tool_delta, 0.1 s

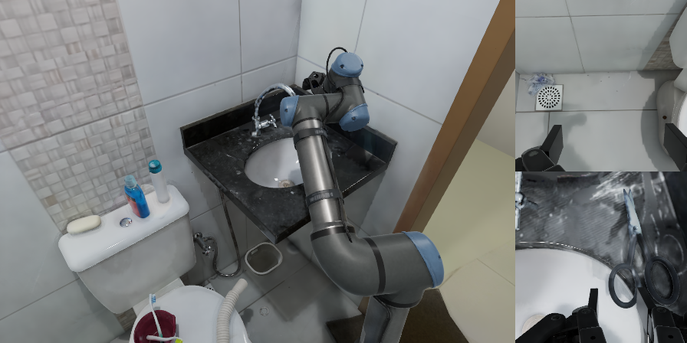R 191 649 932, -15 90 40, 89 -5 46, 36. L -580 771 186, -29 88 38, 80 0 60, 87. Camera 701, 0 68 74, 100 -1 0

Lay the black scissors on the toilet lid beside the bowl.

R501499503500500500495 L500500500500500500501
